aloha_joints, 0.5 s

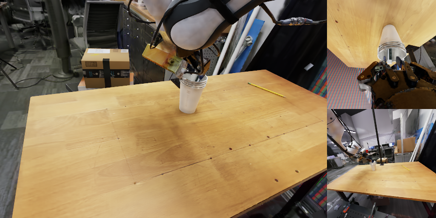R joints 17 15 4 -112 -47 118 115, 609 81 141, 23 -58 -78, 93 37 0, 34. Camera 99 393 383, 76 -32 -56, -32 -94 10
[0.295, 0.269, 0.067, -1.963, -0.824, 2.067, 2.008, 0.41]

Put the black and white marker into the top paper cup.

[0.318, 0.174, 0.098, -1.896, -0.762, 1.925, 1.918, 0.94]
